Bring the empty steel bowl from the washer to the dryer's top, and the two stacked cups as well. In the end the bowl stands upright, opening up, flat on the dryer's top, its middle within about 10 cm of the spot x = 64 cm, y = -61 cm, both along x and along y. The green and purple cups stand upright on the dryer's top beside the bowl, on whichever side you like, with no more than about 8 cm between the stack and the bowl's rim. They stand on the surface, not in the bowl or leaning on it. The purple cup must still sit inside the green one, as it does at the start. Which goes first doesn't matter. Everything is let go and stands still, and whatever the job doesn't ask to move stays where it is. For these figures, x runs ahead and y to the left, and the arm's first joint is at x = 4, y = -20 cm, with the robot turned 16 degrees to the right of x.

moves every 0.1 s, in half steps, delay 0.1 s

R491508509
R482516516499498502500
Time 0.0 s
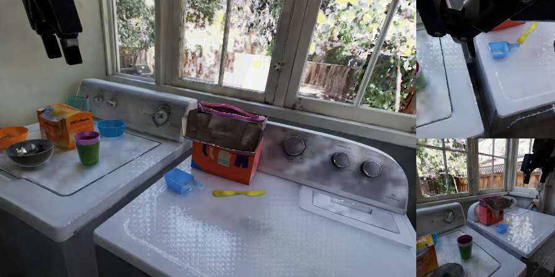C523 R443517349511599511426501568085e369461241

R464532536501496503500
R448546551502496505500
R428564573505494509500
R413576586503492512500
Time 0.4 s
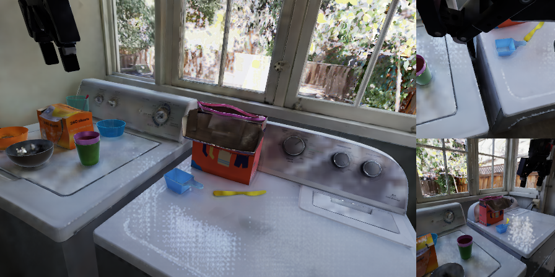C523 R438521353510599511424500565085e371460242

R402586596504490515460
R398592601503488519460
R396594604504488521460
R396596604504486521469
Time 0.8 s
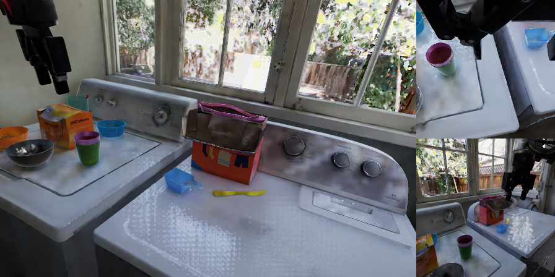C523 R424534366503599513420494560069e375458247

R396596604503486523477
R396596604501486522486
R396598604501486522495
R397596607501484522500
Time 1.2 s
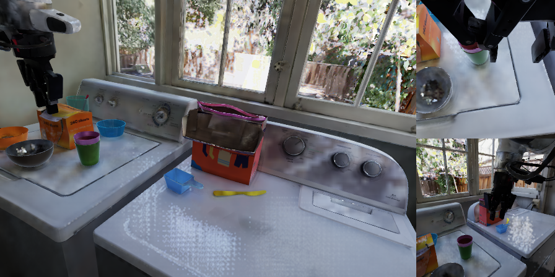C523 R409549380492599513416486553042e383454258

R401594607499486522500
R405592604500486520500
R419584593501488518500
R431576581500490515500
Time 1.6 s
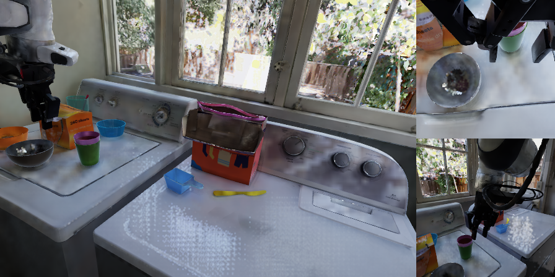C523 R395564392484598512414480547042e390453274

R451558561501494513500
R463544547502496510500
R478522534501498507500
R485506524502498505500
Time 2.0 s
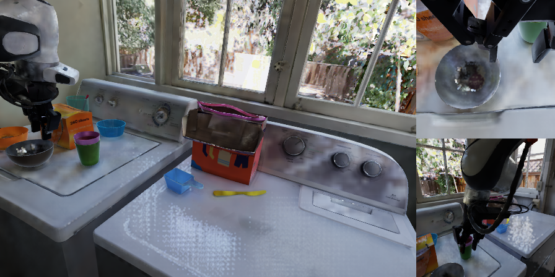C523 R388574399479597510414477545042e395454287

R489494519
R491490516
R492490514
R492490512
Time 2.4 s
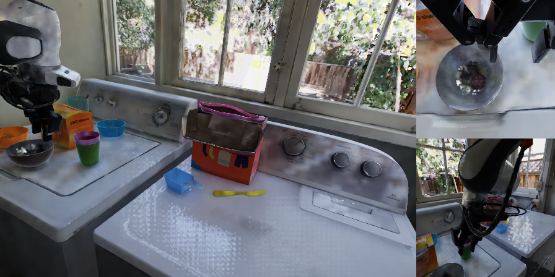C523 R387575400478597510414476545042e396455289

R491492509
R495496506
R497500503
hold
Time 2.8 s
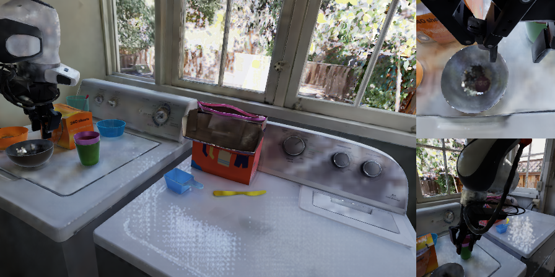C523 R386574402478597511414475544042e396455289

hold
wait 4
R498512499
R494524499
R488548501
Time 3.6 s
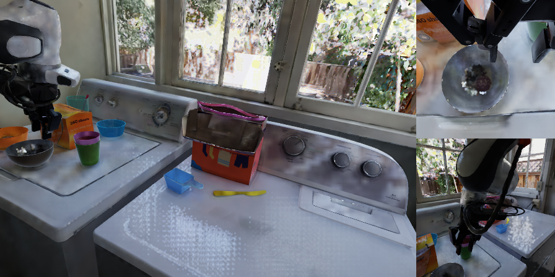C523 R386575402477597511414474544042e396455290

R483570503
R480584504
R479592502
R484580502
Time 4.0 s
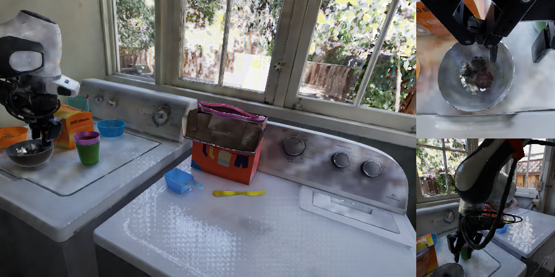C523 R384583403476596511414473544042e398457295

R487566501
R494550499
R496538498
R499524497
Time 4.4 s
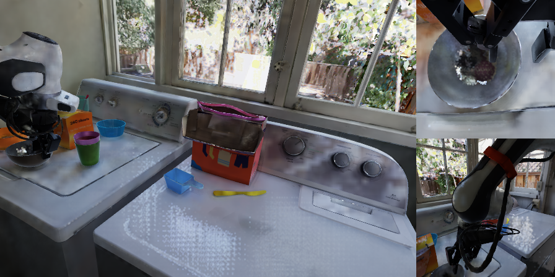C523 R381593404475596511415472544042e400459302

R502514496501498494500
R503506497501498494460
R503504497501500494460
R503502497502500495460
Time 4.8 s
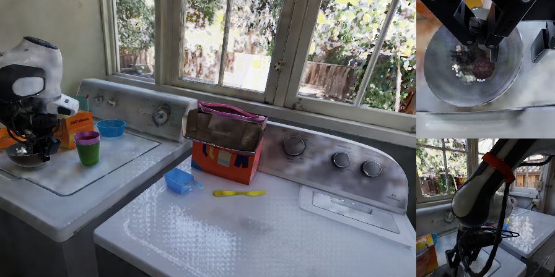C523 R381595404474596511415472544036e401460304

R503502497502500495469
R504504495501500494478
R503504493500500496486
R501504492499502497495
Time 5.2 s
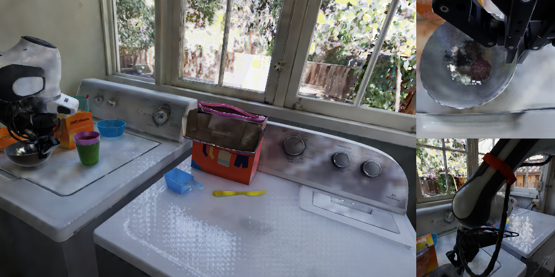C523 R381595404476596511414474543005e401460304

R501502494
R503502493
R503502493
R503502493
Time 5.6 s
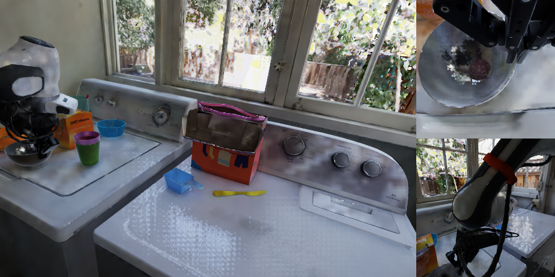C523 R381595404477597512414474544004e401460304

R503502493
R503502493
R503502493
R503490493
R502476495
R502450496
R500424500
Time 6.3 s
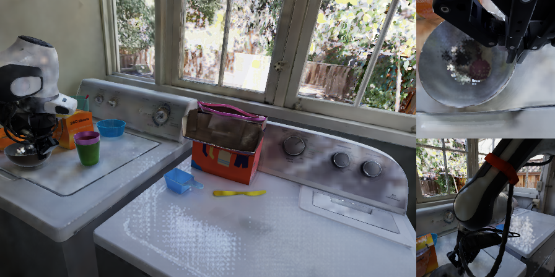C523 R381595403477597512414474544004e400460302

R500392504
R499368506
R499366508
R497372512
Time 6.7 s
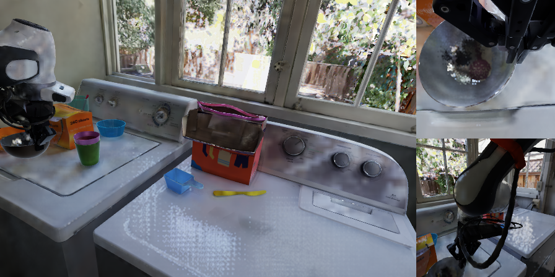C523 R382584402479597511413476544004e397457296

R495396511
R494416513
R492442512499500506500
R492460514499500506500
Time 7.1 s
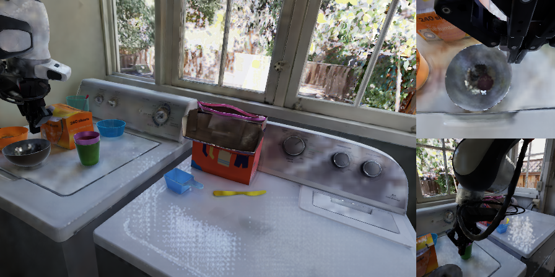C523 R382572402480597511413477544000e394454287

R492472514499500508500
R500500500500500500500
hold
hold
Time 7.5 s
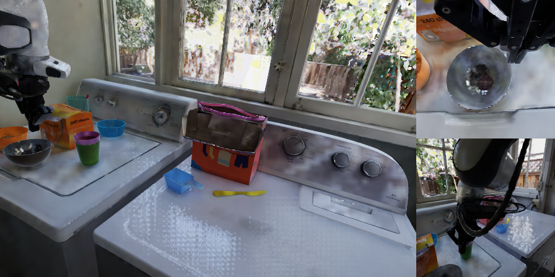C523 R382571401480597511413477544000e394454286

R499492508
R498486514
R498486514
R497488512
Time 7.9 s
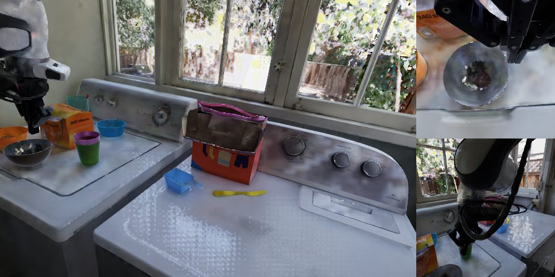C523 R383572400481598511413478544000e394454286

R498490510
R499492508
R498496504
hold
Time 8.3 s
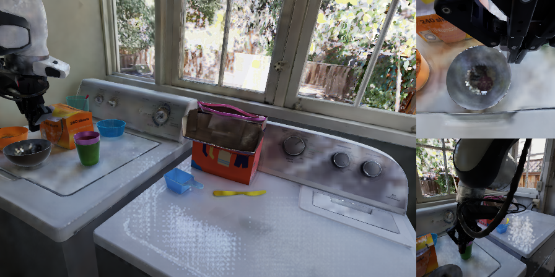C523 R382570401481597512413477544000e394454286

hold
hold
R508500501499500506540
R515498505500498509540
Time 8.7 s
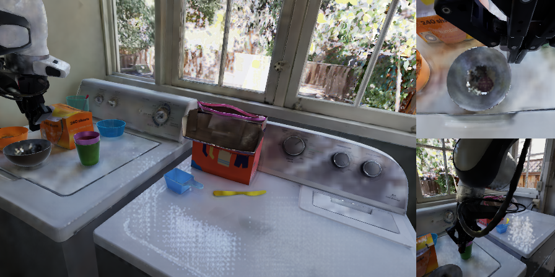C523 R383570401481597512413477544002e394454286

R514498504500498509540
R507498503500498509532
R501500503499496508523
R496502500499496506515
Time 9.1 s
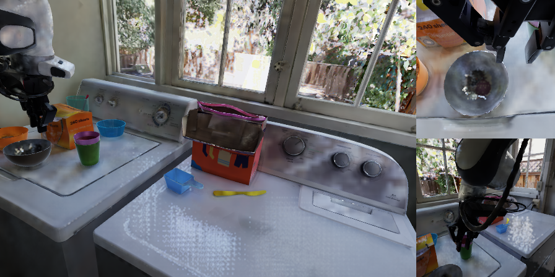C523 R385570402479597513414476545031e394454286

R496502500499496506507
R496502500499496506500
hold
hold
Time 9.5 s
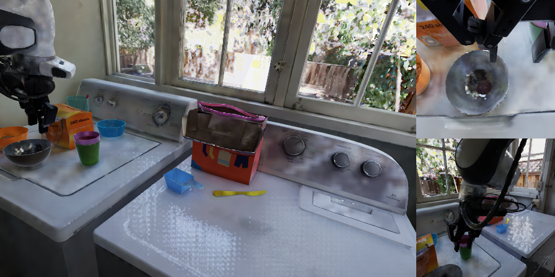C523 R385570402478597513414474544042e394454286

R497502503
R495502502
R495500502
hold
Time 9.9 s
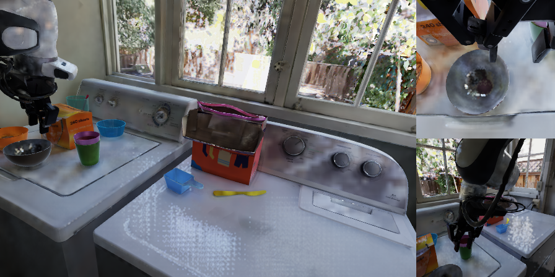C523 R385570402476596512414473543042e395454287

hold
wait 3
R498516499
R496530500
R490560502498502499500
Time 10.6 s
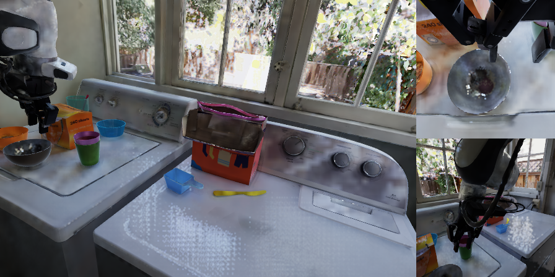C523 R384571402476596512414473543042e395454288

R487584505
R485602509
R483612508
R483600508502502495500
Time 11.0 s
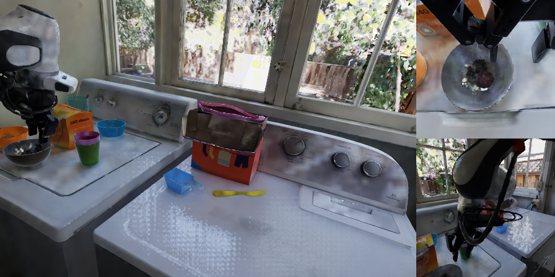C523 R382581403475596510414473544042e397456294

R486582507502502495500
R490560507503502493500
R493544506503502493500
R498526505503502493500
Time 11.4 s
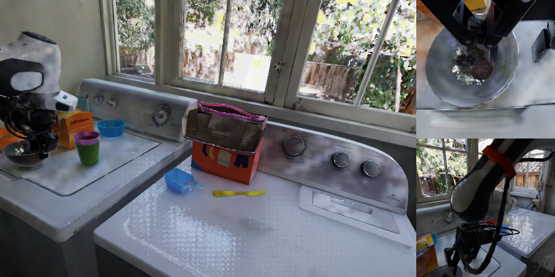C523 R379593403474596510414473544042e400460302

R500514504503502493500
R502506505505502494460
R502502505505502494460
R503500503504502495460
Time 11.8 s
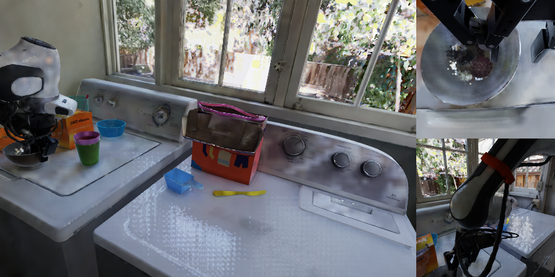C523 R379595404475596510414473544036e400460304

R501502503502502495469
R500502500502500495478
R499502497502500496487
R500502496501500498495
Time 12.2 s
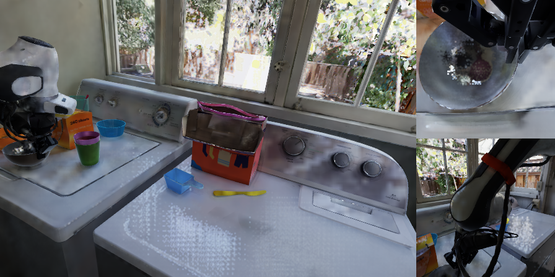C523 R379595405477597511414474544004e400460304

R502502495
R502502495
R502502495
R502502495
R502502495
R502502495
R502502495
R502488495
R502476495
R502450495
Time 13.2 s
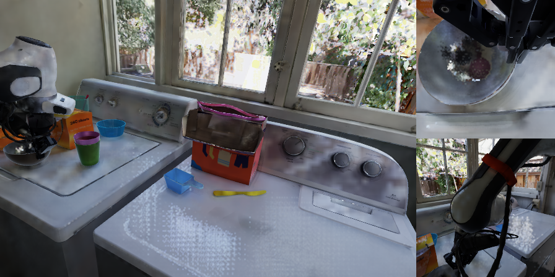C523 R379595405477597512414474544003e400460304

R502424496
R501390498
R500368500
R497366503
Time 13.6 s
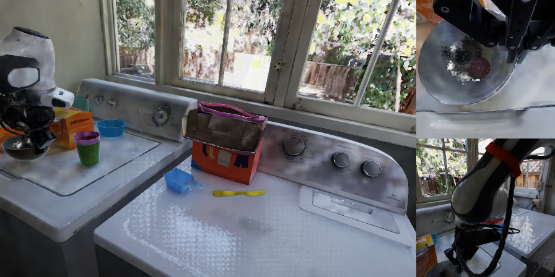C523 R380589403478597511414475544003e398458299

R496372505
R493396506
R490416507
R490442508499500506497
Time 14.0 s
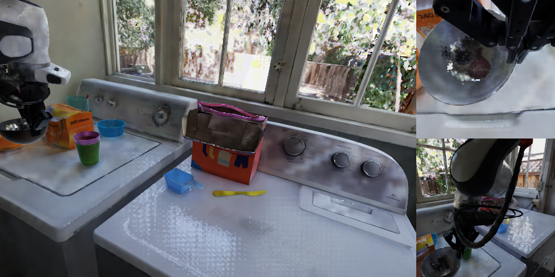C523 R381574403480597511413477544003e395455290

R489458510499500506497
R488468512500500509497
R488472512500500509497
R488472512500500509497
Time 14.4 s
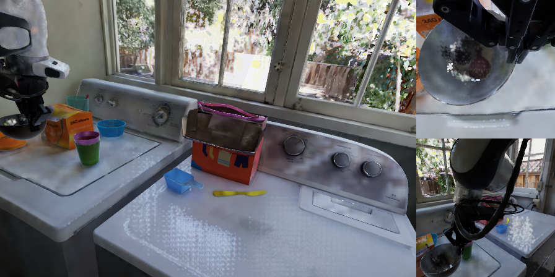C523 R381571402480597512413477544003e394454288

R486472511500500509497
R488474512499498506497
R491480509
R496490505
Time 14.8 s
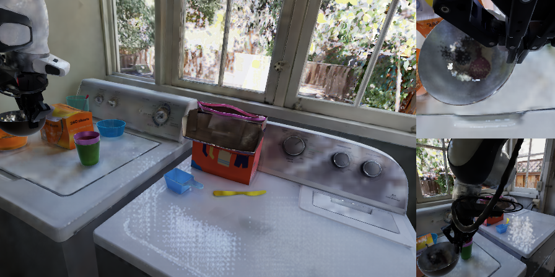C523 R380569404478597511414475545003e394454288

hold
hold
R501504498
R501504498
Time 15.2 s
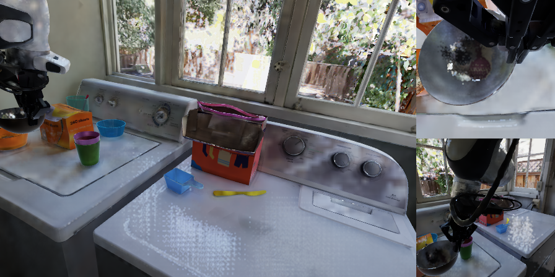C523 R379567404477597511414475544003e394454288

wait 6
R514502493
R526502486500502500497
R555500470500506500497
R579496457502508501497
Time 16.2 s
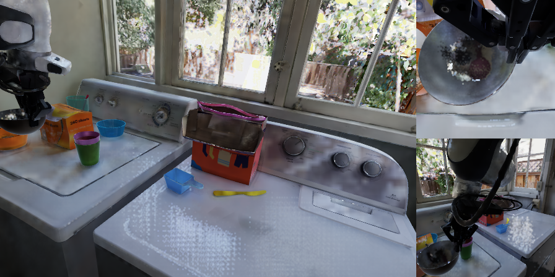C523 R381568403477597511414475544003e394454287

R611492438503512499497
R633486424503514499497
R648484411501518498497
R654482407501520498497
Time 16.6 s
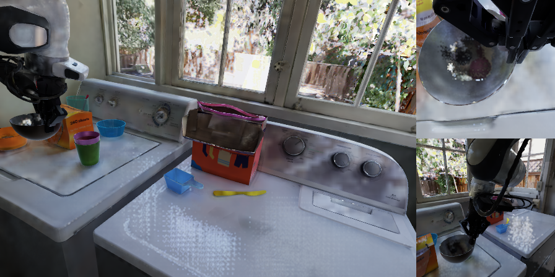C523 R398569397477597512417474549003e395453282

R654484407503524499497
R653486409503524499497
R652488411503526499497
R651490414503526499497
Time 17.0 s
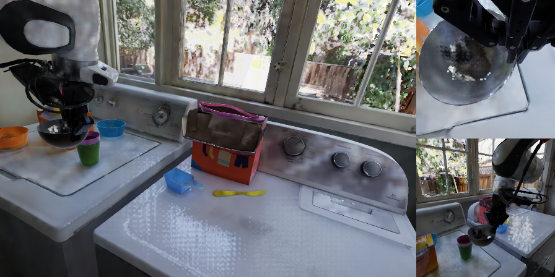C523 R423568384479597515423474559003e394452275

R653490418501528498497
R654492420501528498497
R660494423499528497497
R663494426497528497497
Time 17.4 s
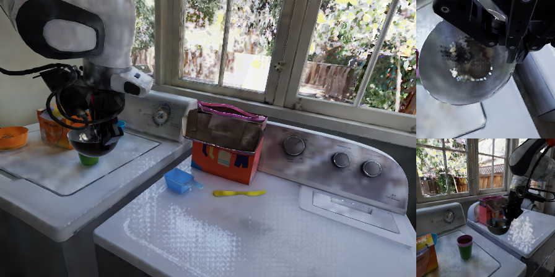C523 R447567372481596520434473570003e396452272

R667496431497526497497
R672498439496526498497
R678502446495526498497
R682506451494526499497
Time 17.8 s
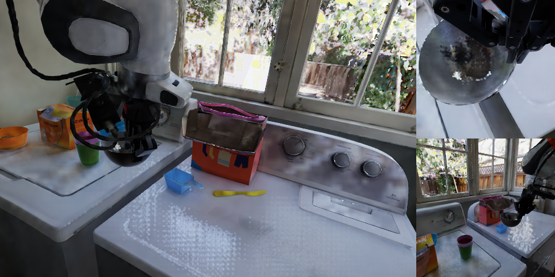C523 R470566361485596524445472579003e400452272

R686510457494526499497
R690512458493524501497
R692514464493524501497
R695516467493522501497
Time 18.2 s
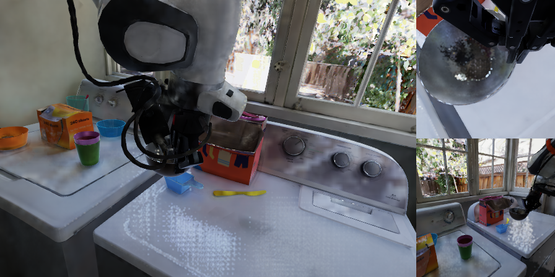C523 R496566352489596526458472586003e410454278

R695520472493522501497
R696522474495520502497
R695534476496520500497
R694544478497518501497
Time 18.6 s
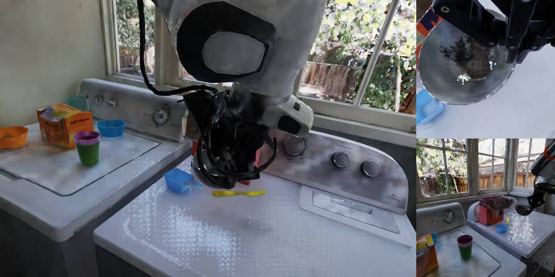C523 R522567345492596525469473591003e424460285

R681572483497514501497
R669594486497512503497
R625614495497506503497
R589624503
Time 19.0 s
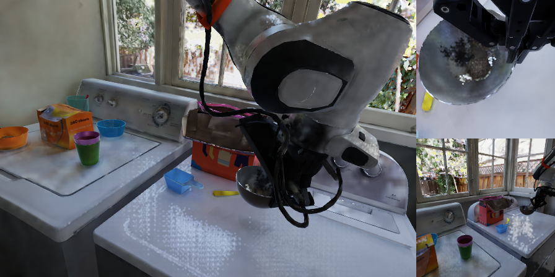C523 R545576340494596526477474594003e440470291

R554606511
R536582516
R529554518
R526536516501500494497
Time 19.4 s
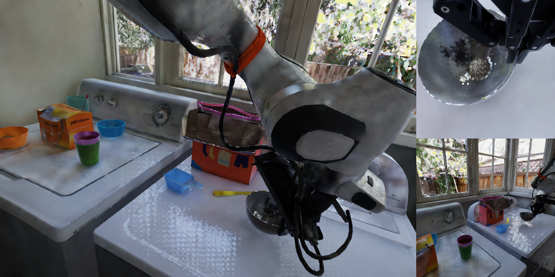C523 R551592339491597524478474594003e450480294

R524526511501502494497
R522524510501502494497
R520520509
R518516508
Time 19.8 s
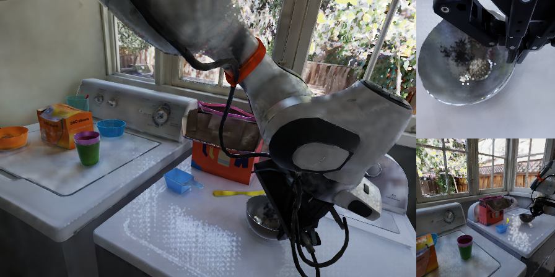C523 R552596340492597524478474594003e452482295

R518512508502500496539
R518510508502500496539
R518508508500500496538
R516508507500500496529
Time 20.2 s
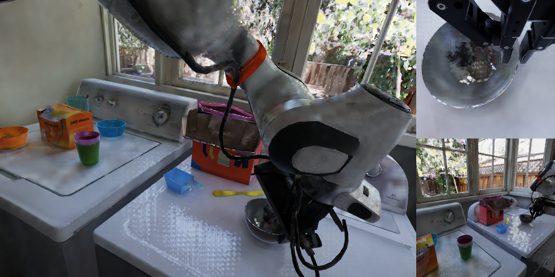C523 R552596340492596525478474594018e452482295

R515510507500500496521
R511510505499500497513
R508506501499500497505
R504502500
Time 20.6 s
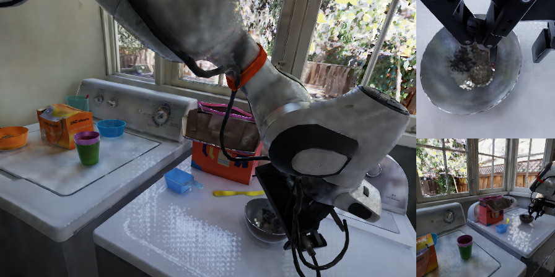C523 R554597341493597525477474594043e453483296

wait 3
R496498498
R496498498
R496498498
R496498498
R496498498
R496498498
R496498498
R496498498
R496498498
R496498498
R496498498
R496498498
R496498498
R496500498
R496500498
R496500498
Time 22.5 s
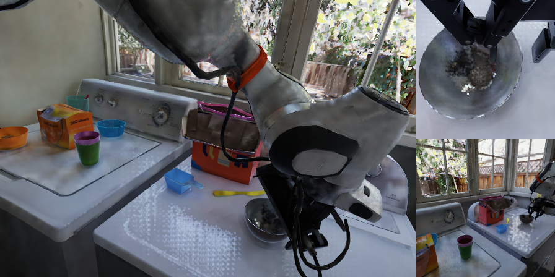C523 R555597341494597525477474594043e453484296

R496500498
R498486495
R500472491
R501442483
R501416474
R476386476498498504500
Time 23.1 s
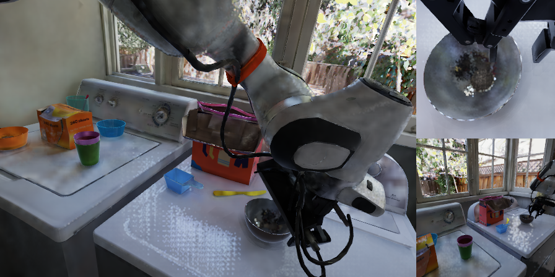C523 R555593341496597525476474594043e451481295

R454366481498496504500
R409374507497488501500
R371392528496484498500
R341426551496478494500
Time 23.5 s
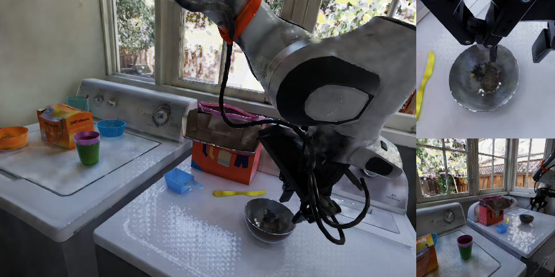C523 R551575340496597525471475592043e443473291

R324450563494474493500
R322472569497470488540
R327482567496468485540
R331488564498466484540
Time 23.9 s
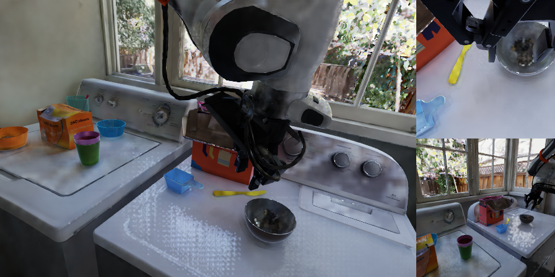C523 R526567352496597523455478587049e427462288

R336488562499464482531
R340486562502462481523
R344486564503460479515
R346484564505458480507
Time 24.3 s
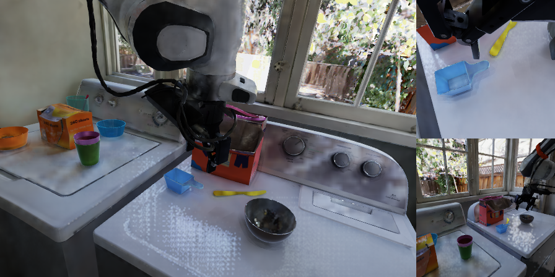C523 R501565364499598521437483576081e413456283

R348484565505456480500
R351482567506456481500
R353482568506456481500
R357482569508458482500
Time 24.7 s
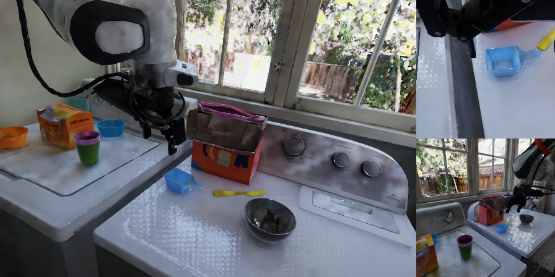C523 R475564376503597524420488558085e402453278

R358482572508458482500
R357482574510460483500
R358482576511462485500
R359484579510464487500
